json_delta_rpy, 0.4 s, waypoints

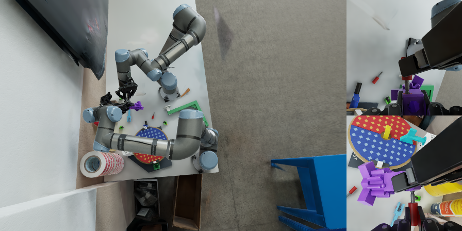R 317 -247 310, 29 47 -83, 94 1 34, 13. L 307 -202 311, -61 -18 -77, -75 -18 64, 27. Camera 219 244 1429, -11 -24 -96, -91 42 0

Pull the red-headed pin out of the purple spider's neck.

{"right": {"position": {"x": 1.5, "y": -10.6, "z": -1.8}, "grip": 0.00}, "left": {"position": {"x": -0.1, "y": 0.1, "z": 0.0}, "rotation": {"roll": 0.0, "pitch": 0.0, "yaw": 0.1}, "grip": 0.00}}
